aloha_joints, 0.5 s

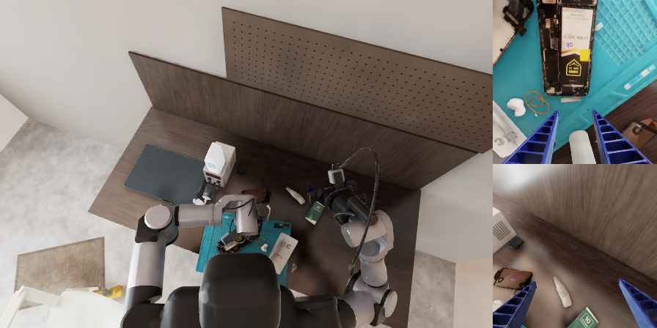R joints -17 -47 -28 -132 -59 90 -82, 441 -327 257, 79 19 -58, 25 -97 2, 103. L joints -85 23 -71 -93 75 87 -125, 312 -55 56, 1 1 -100, 81 58 2, 44. Camera 67 -30 1216, 42 -2 -91, -3 -100 1
[-1.482, 0.402, -1.238, -1.628, 1.303, 1.524, -2.176, 0.43, -0.300, -0.824, -0.492, -2.297, -1.025, 1.577, -1.432, 1.00]

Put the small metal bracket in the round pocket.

[-1.461, 0.371, -1.247, -1.589, 1.283, 1.496, -2.201, 0.42, -0.300, -0.824, -0.492, -2.297, -1.025, 1.577, -1.432, 1.00]
